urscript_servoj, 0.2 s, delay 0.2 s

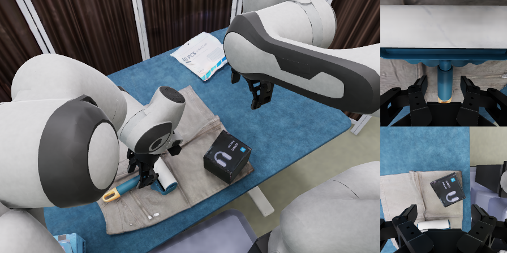R joints 1 -41 0 -153 0 112 45, 333 -246 323, 1 1 -100, -100 -1 -1, 85. L joints -8 20 -25 -136 38 130 -26, 380 64 45, -5 44 -90, -99 -12 -1, 52. Camera -53 94 903, 51 -25 -83, -44 -90 0
servoj([0.0133, -0.7217, -0.0069, -2.6619, 0.0040, 1.9503, 0.7868]) # right
rq_move(0) # right
servoj([-0.1443, 0.3509, -0.4406, -2.3687, 0.6626, 2.2616, -0.4516]) # left
rq_move(99) # left

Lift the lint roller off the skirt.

servoj([-0.1471, 0.3907, -0.4317, -2.3561, 0.6758, 2.2877, -0.4680]) # left
